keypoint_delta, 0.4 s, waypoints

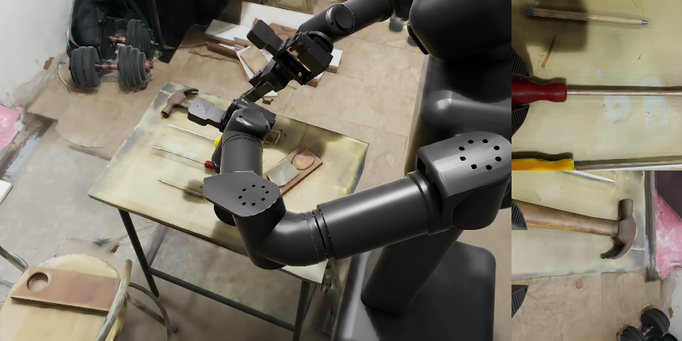R -15 932 898, -58 78 24, 38 0 92, 49. L -79 997 701, -29 95 12, 37 0 93, 25. Camera 1023, 0 82 57, 100 0 0

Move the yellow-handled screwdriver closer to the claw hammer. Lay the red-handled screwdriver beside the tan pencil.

R500499499499502496503501504 L500506498509500524491500476
